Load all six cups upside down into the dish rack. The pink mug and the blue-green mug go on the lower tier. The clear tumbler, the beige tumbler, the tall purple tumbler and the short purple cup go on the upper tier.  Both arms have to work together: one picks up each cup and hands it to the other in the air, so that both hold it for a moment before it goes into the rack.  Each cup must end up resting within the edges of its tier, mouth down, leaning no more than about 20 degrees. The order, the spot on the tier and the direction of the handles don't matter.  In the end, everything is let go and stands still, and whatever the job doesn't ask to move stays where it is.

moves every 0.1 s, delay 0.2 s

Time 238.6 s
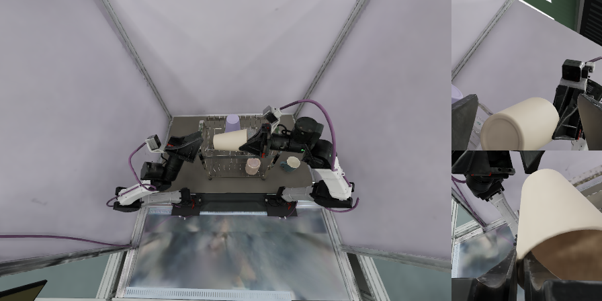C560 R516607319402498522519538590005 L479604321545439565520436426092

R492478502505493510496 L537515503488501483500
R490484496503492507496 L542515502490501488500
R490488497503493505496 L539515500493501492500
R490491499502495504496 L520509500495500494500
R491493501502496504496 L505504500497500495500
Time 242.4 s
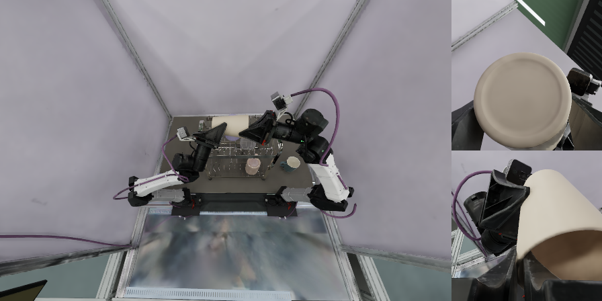C560 R514600323403485518512536592005 L501601333538442572505423436071

R501496498 L494490499501501496460
R501497498 L494491499501501496490
R501498498 L494492498500500495490
R501499498 L494493498500500495490
R501499498 L494493498500500496490
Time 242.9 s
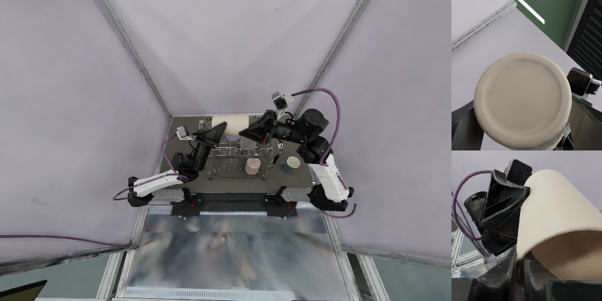C560 R514599324403484518512536593005 L501600334539442572505424435071

R501499498 L493493499500500496490
R501499498 L493494499500500496490
L494494499500500496490
R501499498 L494494499500500496490
L494494499500500496490
L494494499500500496490
L494494499500500496490
L494494499500500496490
L494495500500500496490
L494495500500500496490
L494495499500500497490
L495495498500500497490
L495495498500500497490
L495495499500500497490
L495495499
L495495499
L495495499
L495495499
L495495499
L495496499
L495496499
L495496499
R501500499500499500532 L495496499
R501500499500499500532 L495496500
R500501501499500500527 L497497500
R497506508497503499500 L517516502501499512490
R493510513496504498500 L536532507500499521490
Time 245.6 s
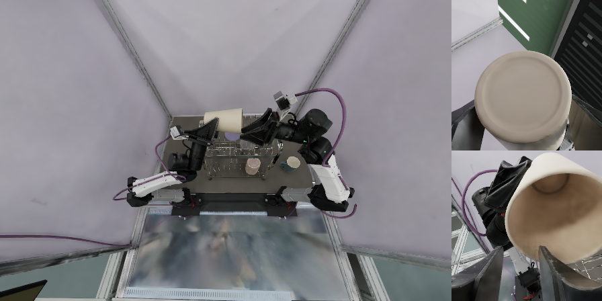C560 R516596319403481513506532594035 L490590331525434571487425435071

R492511515496504497500 L546539510498499525490
R492511514496504497500 L544538509498499524490
R506509507496501498500 L540535508498500522490
R521507497497498498500 L532530505499500519490
R539502490499497500500 L523522502499501515490
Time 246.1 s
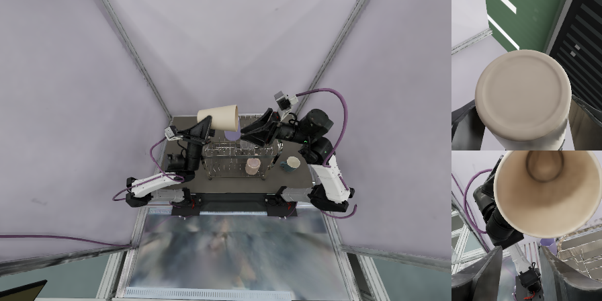C560 R515598322402483515508534594035 L493592333526435571492425434071

R549497480500495501500 L518516501499502511490
R551500481501497499500 L513510501500503512490
R546504485501498496500 L511506500501504515490
R542515504500505491500 L507502501503505520490
R540525522497511488500 L500494500505505522490
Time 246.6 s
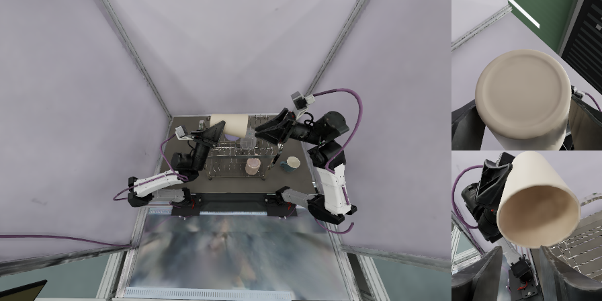C560 R533599324404484525518535592035 L502600333541442570506425434071

R543534538494517486500 L490484498506507523490
R546537544495520486500 L485480494507508524490
R551539545496521485500 L484484492507509526490
R553541543496521485500 L486491491507509529490
R556543538496519484500 L487498491507510531490
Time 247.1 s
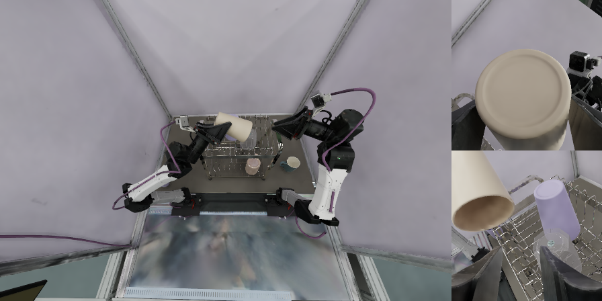C560 R553609342415500553550535579035 L503600336563455564526435429071

R557545534495518484500 L488502492506510532490
R558550528493516482500 L488506494506510533490
R557555525492515480500 L487510494506511533490
R552563517489511477511 L485513497508512533490
R547569510487507475511 L483514499509512532490
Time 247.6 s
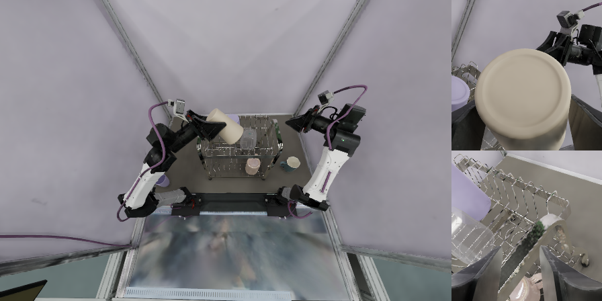C560 R577627360435520574575531558035 L498601336583481553540454421071

R542578503483503473508 L484518505511513531490
R540585499479501473500 L485521510512514530490
R539587494476498472500 L489530520513515528490
R539584490475496472500 L492536527513515526490
R539582486474493472500 L497543526513515523490
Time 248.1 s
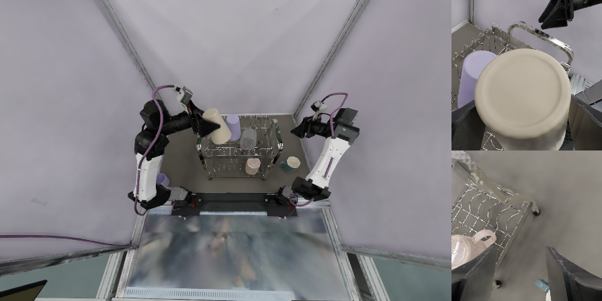C560 R594655364452553570587519546046 L492607342591510539541478411071

R539581484473492473500 L500545523513514521490
R539578481473490473500 L499535511512511515490
R540575480473490474500 L496522503512507510490
R541570481474489475500 L495508499510503505490
R541566483475489476500 L495500498508501502490
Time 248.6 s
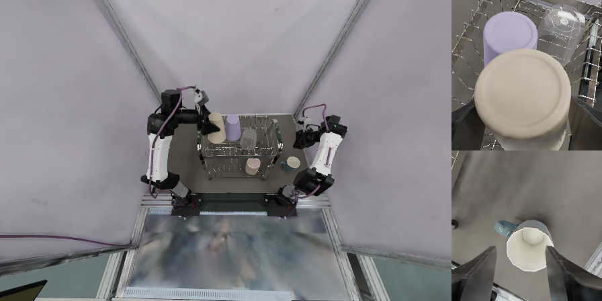C560 R608687358469586541588509547046 L492626352592531524528491404071

R533553486480490481500 L495491497508499500490
R524542488484491486500 L495488496507498499490
R515522492491494491500 L495488496506498499490
R507509496496496495500 L495488496506497499490
R502502498499497498500 L495488497506497499490
